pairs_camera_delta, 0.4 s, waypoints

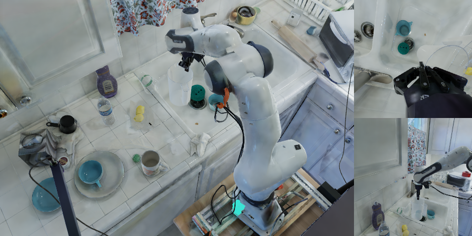R 52 -250 1524, -1 57 82, -56 68 -48, 3. Camera 1461, 0 -53 -85

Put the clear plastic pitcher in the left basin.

position x=-2 y=+34 z=+67 rotation rx=+0.6 ry=-0.7 rz=+1.0 grip=-3
